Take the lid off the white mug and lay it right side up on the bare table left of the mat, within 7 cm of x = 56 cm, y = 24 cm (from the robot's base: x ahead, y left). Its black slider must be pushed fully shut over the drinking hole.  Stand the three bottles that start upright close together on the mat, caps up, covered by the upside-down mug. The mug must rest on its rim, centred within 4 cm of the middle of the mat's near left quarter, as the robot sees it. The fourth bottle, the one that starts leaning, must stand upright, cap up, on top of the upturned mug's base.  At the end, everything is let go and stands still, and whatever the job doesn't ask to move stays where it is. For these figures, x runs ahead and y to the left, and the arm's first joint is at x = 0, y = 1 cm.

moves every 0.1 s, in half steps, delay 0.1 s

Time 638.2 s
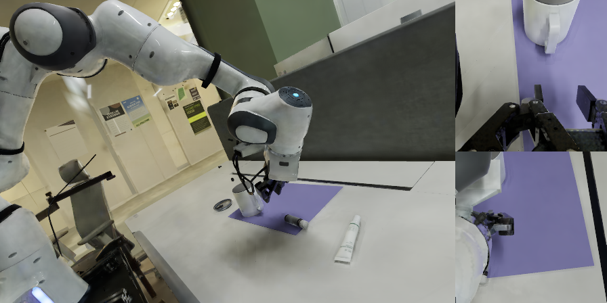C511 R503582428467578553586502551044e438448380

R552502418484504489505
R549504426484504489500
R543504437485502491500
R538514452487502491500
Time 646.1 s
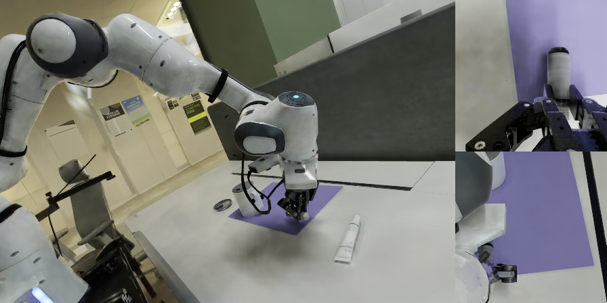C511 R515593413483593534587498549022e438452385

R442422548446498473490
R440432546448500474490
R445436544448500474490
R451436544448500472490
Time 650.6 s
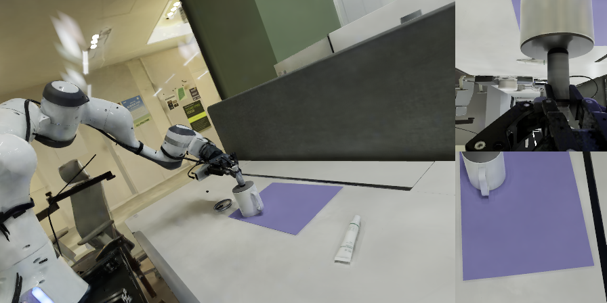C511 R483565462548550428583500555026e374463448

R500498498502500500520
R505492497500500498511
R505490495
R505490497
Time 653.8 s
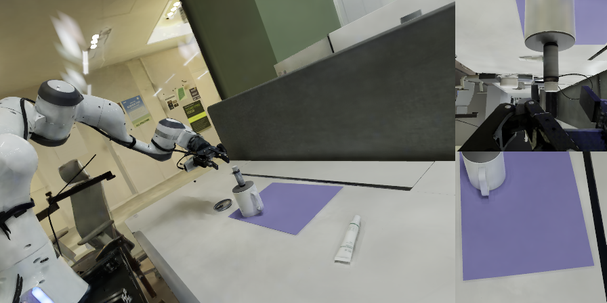C511 R473555476547551428583501555050e371460447

hold
hold
hold
hold
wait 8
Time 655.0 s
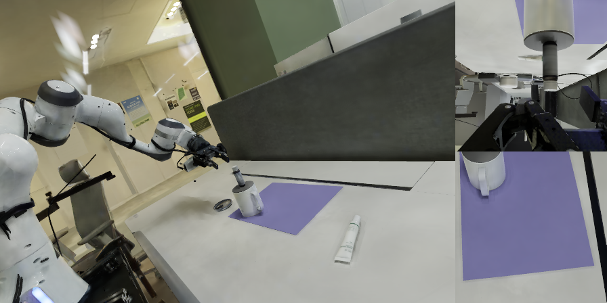C511 R473555476548550428583500556050e371460447

done
